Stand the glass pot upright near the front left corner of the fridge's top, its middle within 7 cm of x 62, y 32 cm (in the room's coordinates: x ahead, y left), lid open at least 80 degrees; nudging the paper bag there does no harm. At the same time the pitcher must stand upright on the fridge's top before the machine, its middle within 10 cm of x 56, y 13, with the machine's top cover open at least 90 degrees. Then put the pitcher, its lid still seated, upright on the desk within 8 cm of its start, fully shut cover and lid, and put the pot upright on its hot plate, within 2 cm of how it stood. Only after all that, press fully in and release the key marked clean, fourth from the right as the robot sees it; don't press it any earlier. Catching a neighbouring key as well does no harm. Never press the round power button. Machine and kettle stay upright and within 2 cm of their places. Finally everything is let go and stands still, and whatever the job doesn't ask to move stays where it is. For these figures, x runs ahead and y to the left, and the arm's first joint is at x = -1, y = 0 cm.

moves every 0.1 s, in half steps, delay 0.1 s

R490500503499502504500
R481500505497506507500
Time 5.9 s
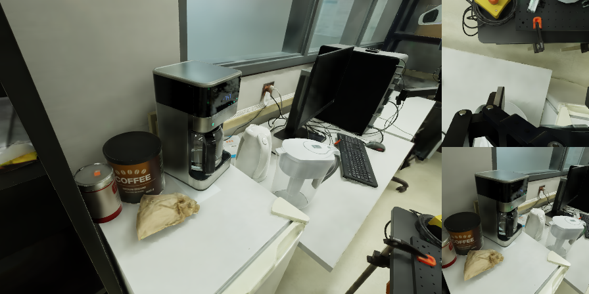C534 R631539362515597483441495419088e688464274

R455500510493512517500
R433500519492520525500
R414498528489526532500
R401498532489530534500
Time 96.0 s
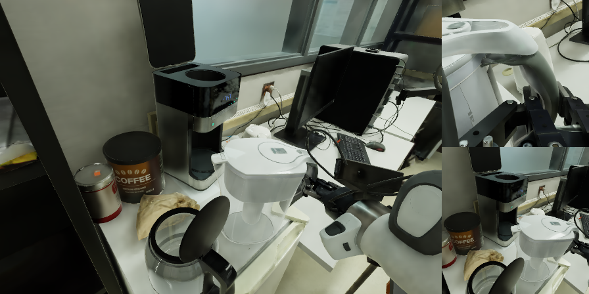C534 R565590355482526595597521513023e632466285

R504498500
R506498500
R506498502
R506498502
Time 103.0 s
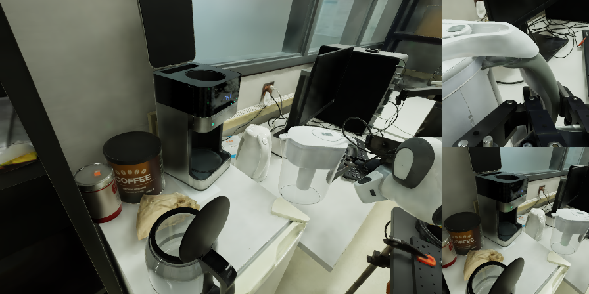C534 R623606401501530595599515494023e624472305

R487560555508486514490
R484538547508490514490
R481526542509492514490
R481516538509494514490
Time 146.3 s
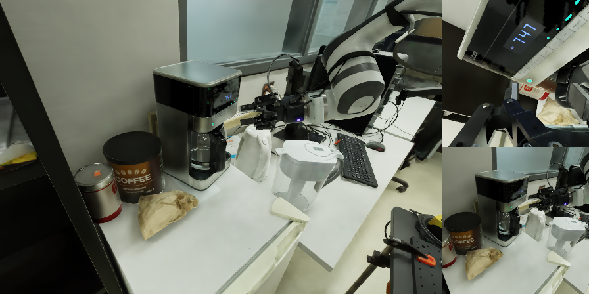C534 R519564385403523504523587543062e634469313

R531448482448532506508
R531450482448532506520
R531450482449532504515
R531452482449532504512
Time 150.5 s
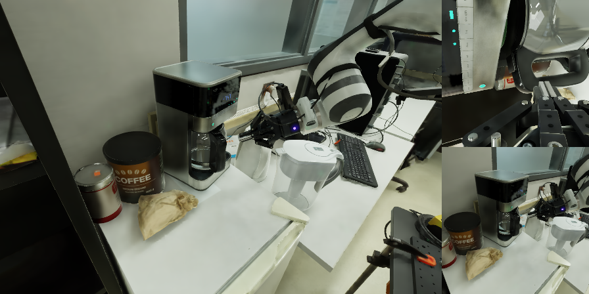C534 R521585385410543498543590501000e625475317

R456580491500488494500
R451566483500490496500
R449542482499494497500
R451522483
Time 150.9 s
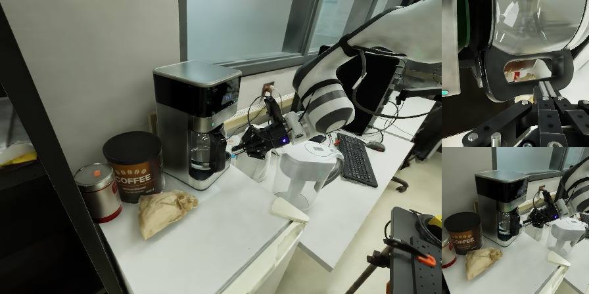C534 R516596383411546494545589504000e619481320

R455510484
R462504487
R469504492
R469504492
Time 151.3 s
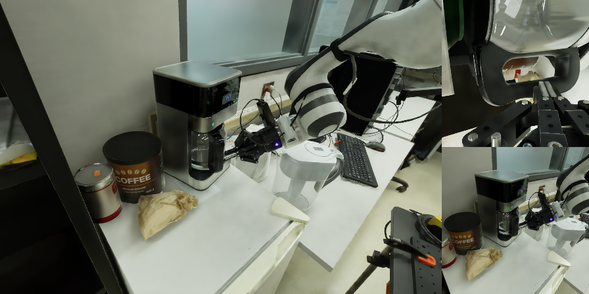C534 R511596380411545493545589504000e616483319

R471504491
R471506491
R471506491
R473506492
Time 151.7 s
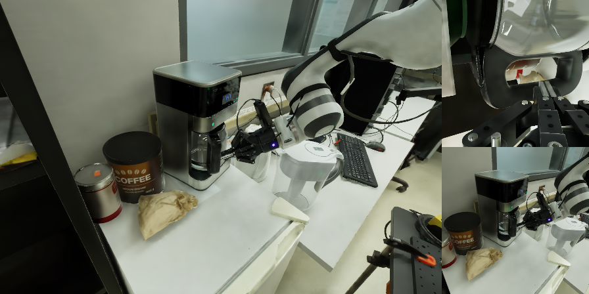C534 R509596379411545493545589505000e615483319

R473506492
R479506494
R483506495
R486506497
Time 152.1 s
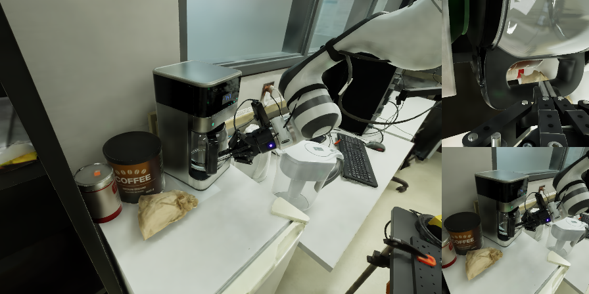C534 R507596378411545493545589505000e614483319

R487506499
R489506500
R490506498
R494504500
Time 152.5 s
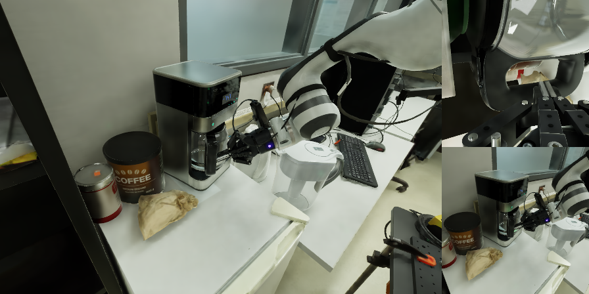C534 R506596378411545493545589505000e614484319

R497502501
hold
R502498505
R503498503
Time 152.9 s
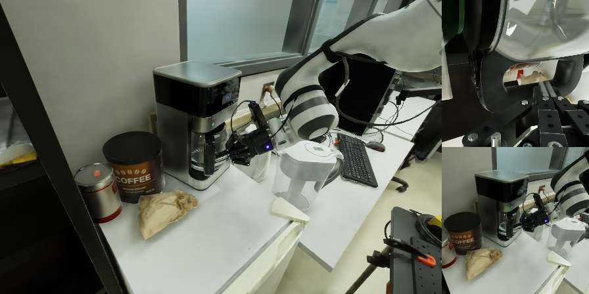C534 R505597378411546494545589504000e614484319

hold
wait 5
R512496498
R522494498
R543480500499500502500
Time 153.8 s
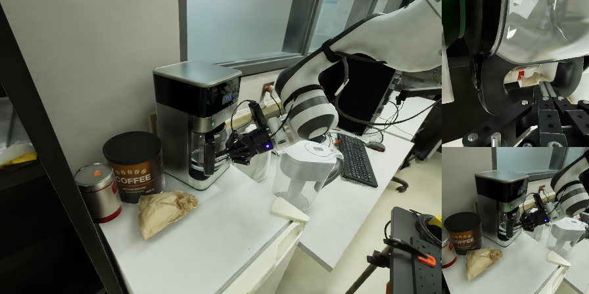C534 R505597379411545494545589503000e614484319

R561466498499502502500
R567428498497508507540
R567394498497514512540
R563362499496520516540
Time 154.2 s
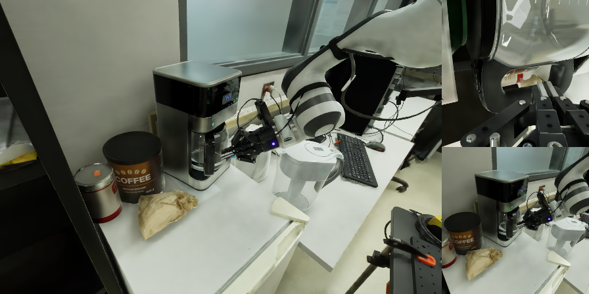C534 R511593381411545497545589500013e619480318

R558344499495526519540
R556340499493530519540
R556342499493532519540
R556348499493532519540
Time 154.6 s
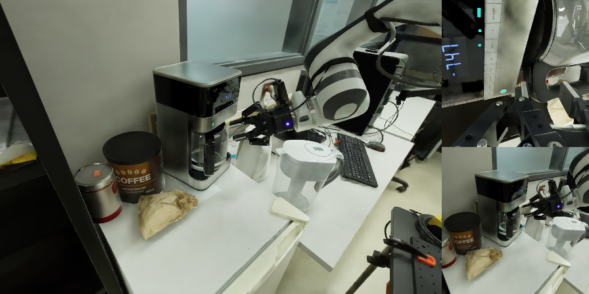C534 R516571385407536509536593493048e630471313

R553354495493530519540
R547382490492524514531
R539410487493520512522
R528448483494512509513
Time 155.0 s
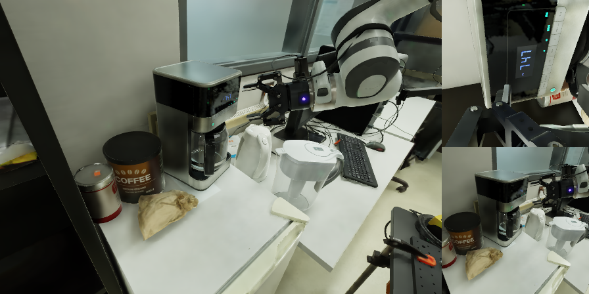C534 R521554387407530520528595487079e640465307

R520476482496506505500
R513494484
R510498487
R509498488
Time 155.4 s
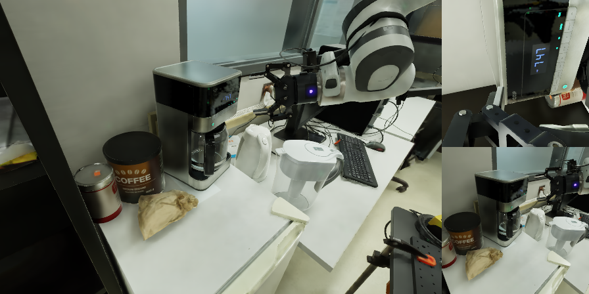C534 R523549387407528523525596485088e644463305

R509496488
R508496490
R507494492
R508494497
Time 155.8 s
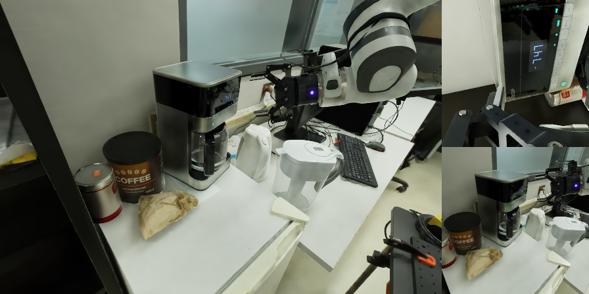C534 R523549385407528523524596484088e645463304

R504496500
hold
hold
hold
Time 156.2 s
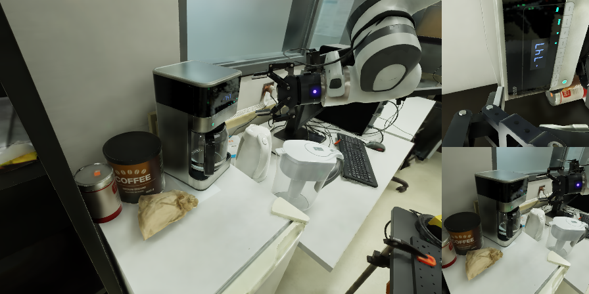C534 R524548385407527523524596484088e646462304

hold
hold
hold
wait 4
R485500511
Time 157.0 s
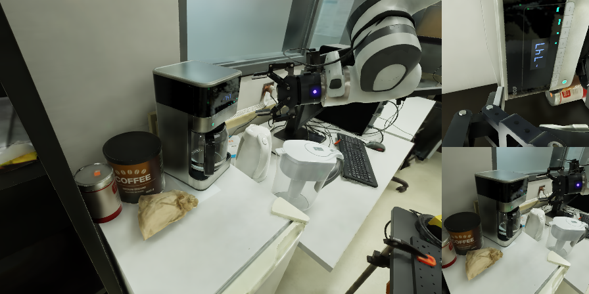C534 R524548385407527523524596484088e646462304

R472500521
R449496538501500503500
R428496551503500503500
R431498550
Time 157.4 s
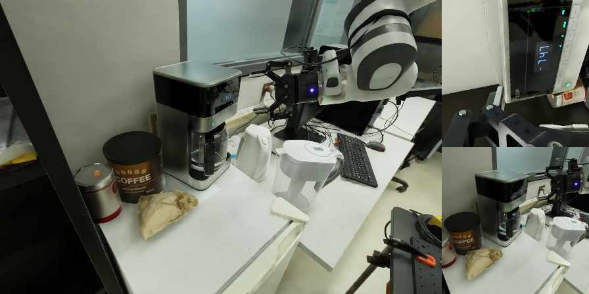C534 R522547387406527523524596485088e644463304

R429506549500500504500
R433510545500500506500
R439508541499500508500
R448510533499500508500
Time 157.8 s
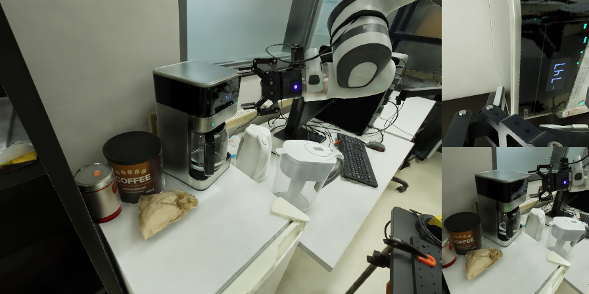C534 R514547392406525524522597487088e637466308

R454510529502500507500
R467514524502498507500
R476516516
R484514513
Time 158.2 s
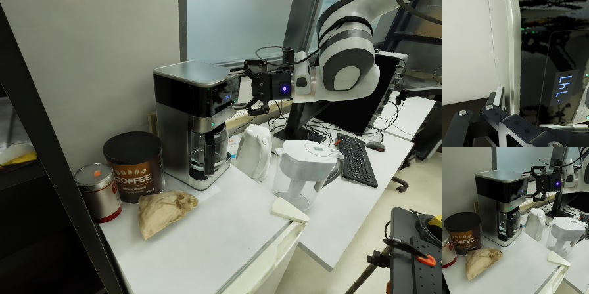C534 R509549395406523525520597488088e632469310

R489514513
R489512511
R492518510
R492524510
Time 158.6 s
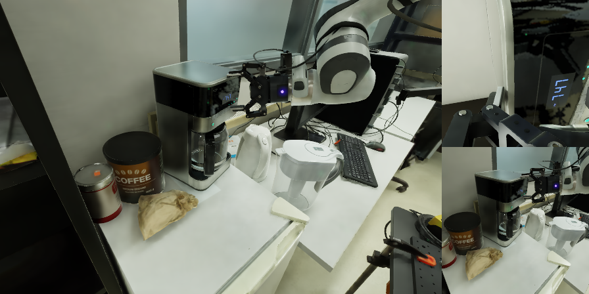C534 R508551396405522524519597488088e631470311

R493524508
R493524508
R494524509
R495524507
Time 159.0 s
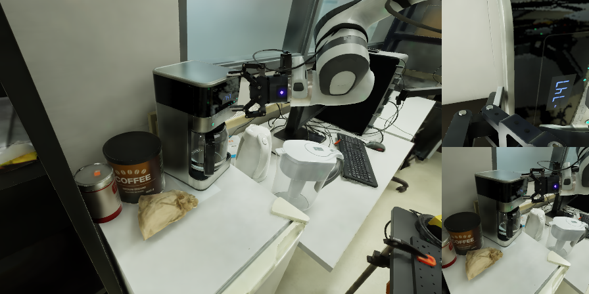C534 R508551396405520524518598489088e631470311

R495524507
R495524507
R495524507
R495524507
R495524507
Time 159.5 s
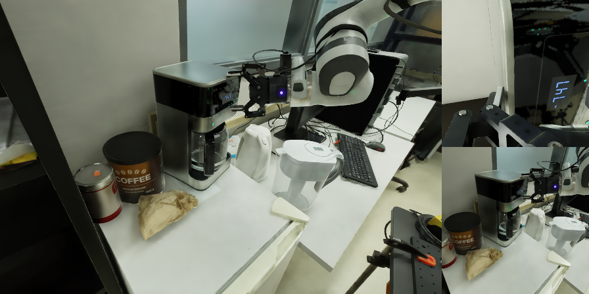C534 R508551396405520524517598489088e631470311

R495524507
R496524505
R496524505
R496524505
R496528505500500500500
R494532504504500506500
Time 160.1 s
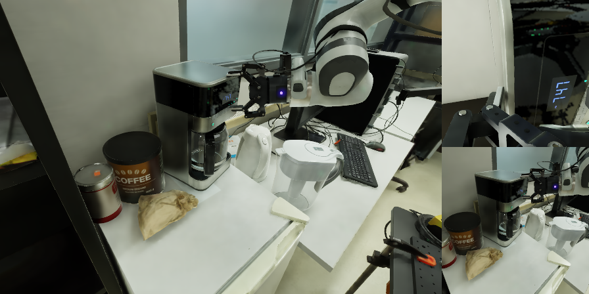C534 R508551396405519524517598489088e630470312

R493534506504500506500
R494534504
R497536503502500501500
R497536501
